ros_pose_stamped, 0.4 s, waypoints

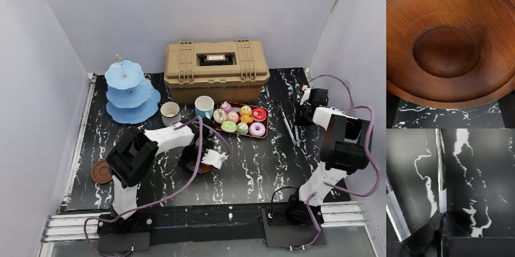R 391 -414 32, 56 -8 -82, -13 -99 0, 2. L 248 62 16, -3 -13 -99, -89 46 -3, 89. Camera -163 50 934, 52 0 -86, -4 -100 -2
right_pose: {position: {x: 0.3908, y: -0.4144, z: 0.0320}, orientation: {x: 0.953, y: -0.063, z: 0.297, w: 0.020}}
right_gripper: {position: 0.0023}
left_pose: {position: {x: 0.2482, y: 0.0618, z: 0.0164}, orientation: {x: 0.520, y: -0.852, z: 0.049, w: 0.048}}
left_gripper: {position: 0.0891}

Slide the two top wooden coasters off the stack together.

right_pose: {position: {x: 0.3900, y: -0.4152, z: 0.0325}, orientation: {x: 0.953, y: -0.057, z: 0.297, w: 0.019}}
right_gripper: {position: 0.0000}
left_pose: {position: {x: 0.2437, y: 0.0500, z: 0.0204}, orientation: {x: 0.516, y: -0.854, z: 0.036, w: 0.048}}
left_gripper: {position: 0.0878}
